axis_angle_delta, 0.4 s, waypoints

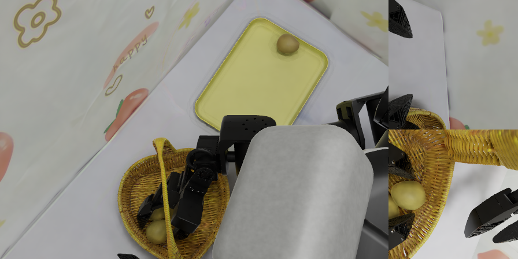R 236 108 31, 3 70 -72, 94 21 25, 61. L 279 233 106, 82 -11 -56, -15 -99 -2, 92. Camera 169 59 1116, 12 -17 -98, -81 -59 0

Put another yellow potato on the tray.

right position: -0.1 0.0 -0.1; rotation: -0.31 0.94 0.12 0.2; gripper: 0.8
